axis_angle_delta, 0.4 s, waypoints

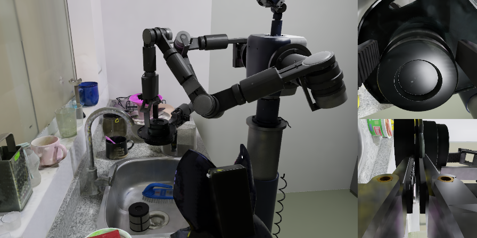R 469 67 394, 47 88 3, -1 -2 100, 4. L 544 148 434, 0 -1 -100, -41 -91 1, 73. Camera 545 1217 839, -10 -93 -34, -99 10 0

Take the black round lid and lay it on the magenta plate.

right position: 0.0 0.0 0.0; rotation: -0.74 -0.43 -0.52 0.1; gripper: 0.0
left position: -0.4 0.1 3.6; rotation: 0.88 -0.47 -0.09 0.3; gripper: 7.5
